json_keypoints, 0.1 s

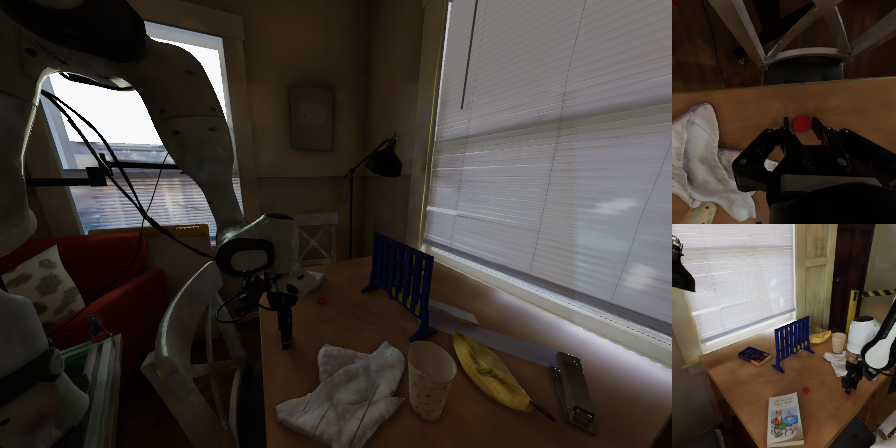R 417 -93 19, -2 1 -100, 46 89 0, 46. Camera 196 -511 453, 69 69 -24, 71 -71 0
{"arm": {"points": [419.9, -94.4, 139.4, 402.1, -122.2, 19.5, 432.2, -63.7, 19.5]}}

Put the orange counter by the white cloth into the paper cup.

{"arm": {"points": [423.4, -91.5, 135.6, 407.8, -119.9, 15.5, 438.3, -61.8, 15.7]}}
